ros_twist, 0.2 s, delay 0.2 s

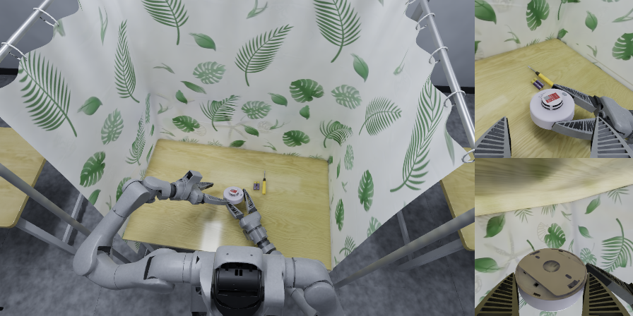R 399 27 140, 84 53 13, -54 81 22, 98. L 381 102 197, 28 -70 -65, -78 -56 27, 118. Camera -173 9 1381, 53 1 -85, 4 -100 1

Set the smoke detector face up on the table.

right_twist: {linear: {x: 0.000, y: 0.000, z: 0.000}, angular: {x: 0.00, y: 0.00, z: 0.00}}
right_gripper: {position: 0.068}
left_twist: {linear: {x: 0.004, y: 0.003, z: 0.001}, angular: {x: 0.00, y: 0.00, z: 0.00}}
left_gripper: {position: 0.120}
